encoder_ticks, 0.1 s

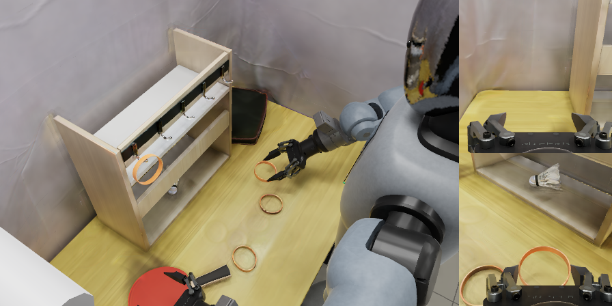R joints -85 27 12 129 39 -25 5, 362 -145 59, 62 46 -64, 65 -76 8, 67. L joints 76 10 22 -135 -59 -41 -51, 373 338 152, 94 0 -35, 0 -100 0, 85. Camera 41 550 1006, 36 -55 -75, -84 -55 0
1082,2359,2189,3518,2487,1767,2106,67,2909,2165,2297,515,1375,1584,1464,85

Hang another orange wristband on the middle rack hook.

1088,2395,2162,3555,2416,1793,2157,50,2909,2165,2297,515,1375,1584,1464,86
